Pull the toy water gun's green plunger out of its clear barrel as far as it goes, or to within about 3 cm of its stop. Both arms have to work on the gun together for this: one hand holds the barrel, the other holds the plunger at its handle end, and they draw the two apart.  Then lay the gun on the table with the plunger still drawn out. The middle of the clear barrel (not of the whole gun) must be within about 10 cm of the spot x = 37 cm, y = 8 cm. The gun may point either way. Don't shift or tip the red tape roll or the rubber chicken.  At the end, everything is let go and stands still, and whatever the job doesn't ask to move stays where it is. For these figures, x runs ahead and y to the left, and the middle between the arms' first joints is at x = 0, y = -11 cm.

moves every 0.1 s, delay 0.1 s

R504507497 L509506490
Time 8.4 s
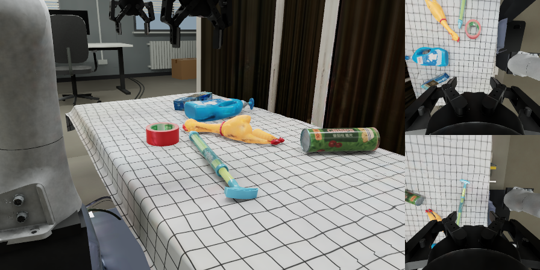C518 R496511416497600497413496451085e393423362 L441506529500600500413500451085e336423473

R508514495500502500500 L518513480500502500500
R508513495 L516511482
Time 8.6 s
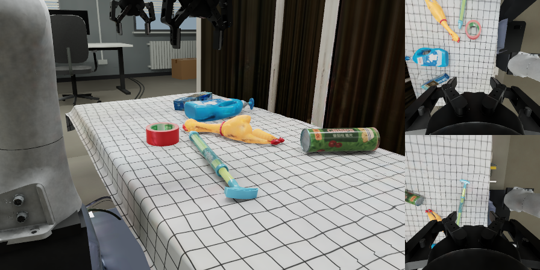C518 R496512415497600497413496451085e394423362 L442508527500600500413500452085e337423473

R508512496 L515511484
R508512496500501499500 L516510483500501500500
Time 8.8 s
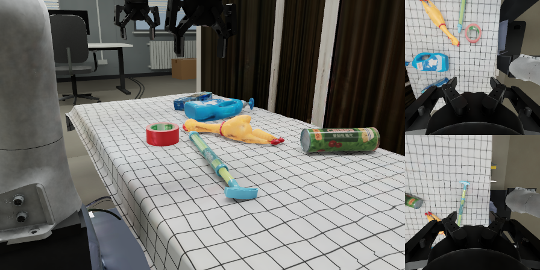C518 R498515414497600497412496452085e396422363 L446510523500600500412500453085e339421475

R510518493500502499500 L523516474500502500500
R507514495 L516513482
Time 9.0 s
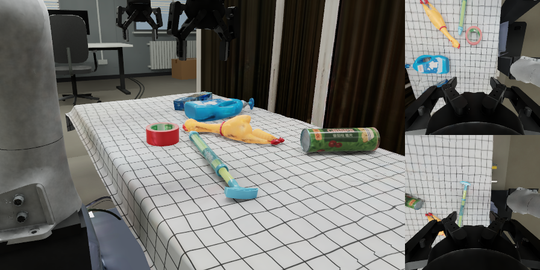C518 R499518413497600497412496453085e397421364 L449513519500600500411500454085e341421476

R507512496500501500493 L514510486499501500493
R508513496501502500493 L516511483499502500493
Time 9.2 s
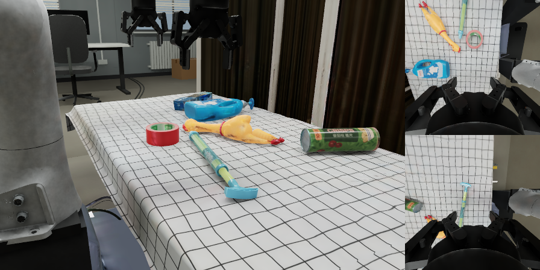C518 R501520413497600497411496454084e399420365 L453515516500600500411500454084e344419477

R511519493501503500500 L524517473500503500495
R507513496 L516512483
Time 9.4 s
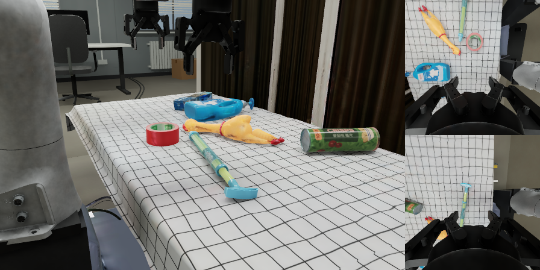C518 R502523412497600498410497456078e401420366 L456518511500600500410500456078e346419478

R506511496 L514510486
R507513496500501499500 L516511483499501500500
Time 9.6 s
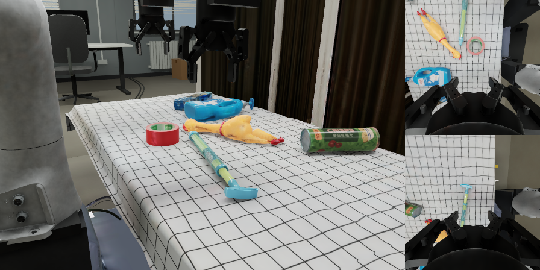C518 R504526411497600498410497457078e403419367 L460521508500600501410500457078e350417479

R510520493500502499500 L523518474500503500500
R507514496 L516513482
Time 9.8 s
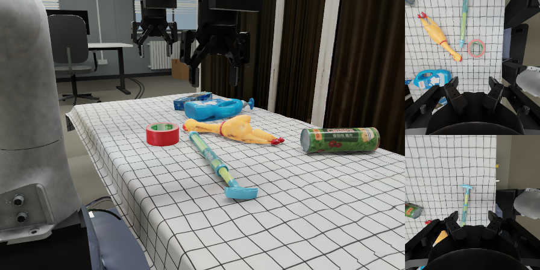C518 R505529410498600498410497458078e405418368 L463523504500600500409500458078e354417480

R506511497500501500495 L514510486500501500495
R507513496500502500495 L516512483500501500495
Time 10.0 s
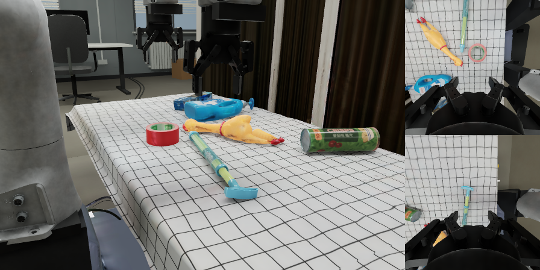C518 R506532409498600498409497458077e408417370 L466526500500600500409501459078e358416481

R509520494500503500500 L523519474500502500500
R507515496 L516514483
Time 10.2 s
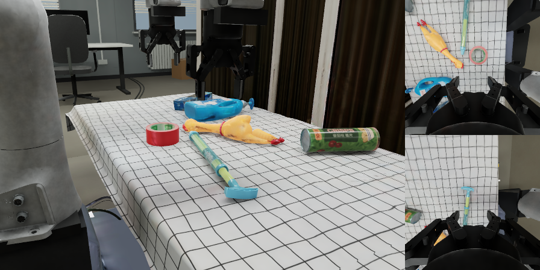C518 R508535408498600499408497460073e410417371 L470529496500600500408501461073e362416482

R506512497 L513511488
R506513496500501499500 L516513485500501500500
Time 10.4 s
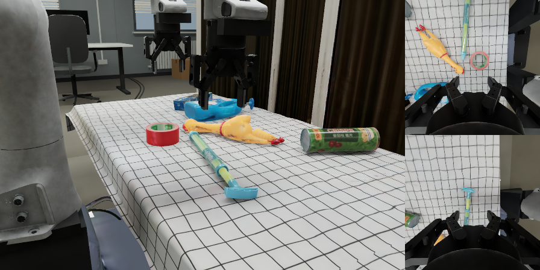C518 R509538407498600499408497461073e414416372 L473532493500600500408500461073e367415483

R508521494500502499500 L522521475500503501500
R506515496 L515515483
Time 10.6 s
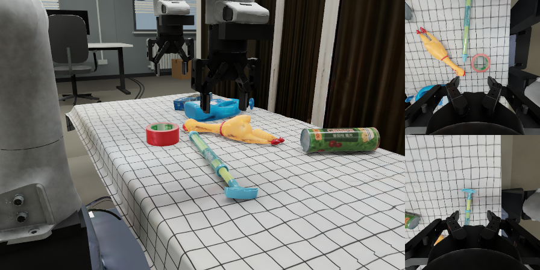C518 R510541407498600499408498462073e416416373 L476535488500600500407500463073e371415484

R505512497500502500495 L514511489500501500495
R506513497500502500495 L515513485500501500495
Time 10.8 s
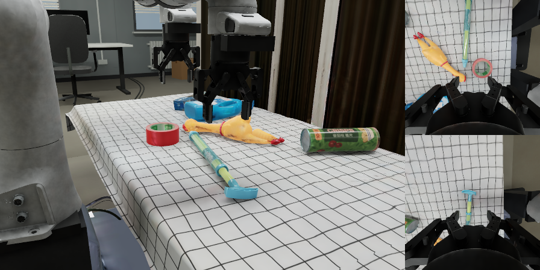C518 R511544406498600499407498463072e420415374 L480538485500600500407500464072e378416486

R508521495500502500500 L520523476500502500500
R506515497 L515517484
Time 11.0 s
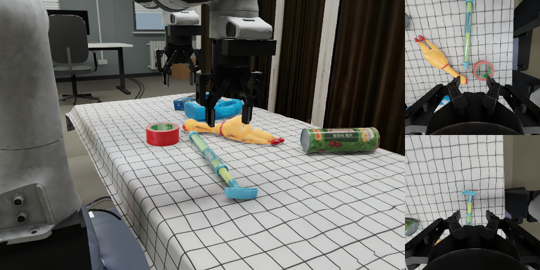C518 R512547405498600499407498465068e422415375 L483541481500600500406500465068e382417486

R505512498501501499500 L513514489
R505513498501502499500 L514516487501502500500
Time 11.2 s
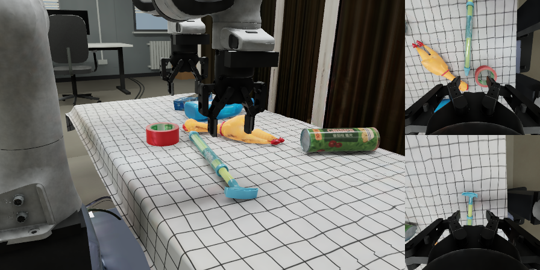C518 R513551404499600499406498465068e427415377 L486545478500600500406500466068e388418488

R504522497 L519526478
R503516498 L513519485
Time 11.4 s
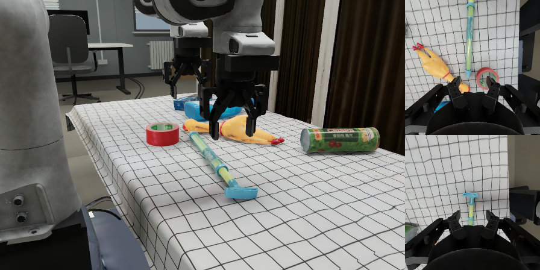C518 R514554404499600499406499467068e429415378 L489549475500600500406500467068e392419489

R504511499500501500500 L510514493500501500500
R503508499501502500500 L508512494
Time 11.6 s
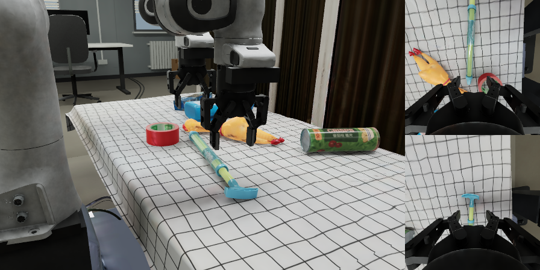C518 R515557404499600499406499467068e433416379 L491553472500600500405500468068e398421490

R502513499 L509519490500502500500
R502511499 L507516492
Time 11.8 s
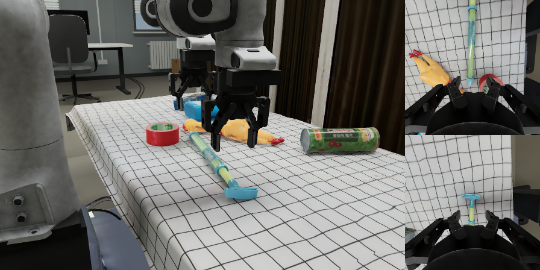C518 R515559403499600500405499468068e435416380 L493556470500600500405500469068e401423490

R502507500500501499495 L505510497501500500495
R502505500500501499495 L503507498501500500495
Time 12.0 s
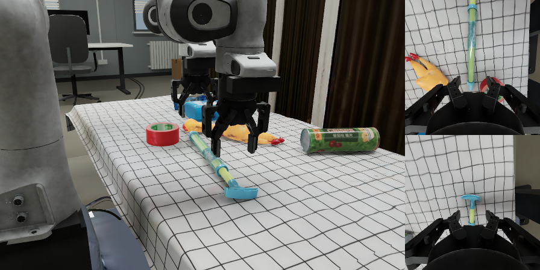C518 R515561403499600500405499469067e437416381 L494559469500600500405500470067e404424491

R500506500 L503510497
R500506500 L503510498
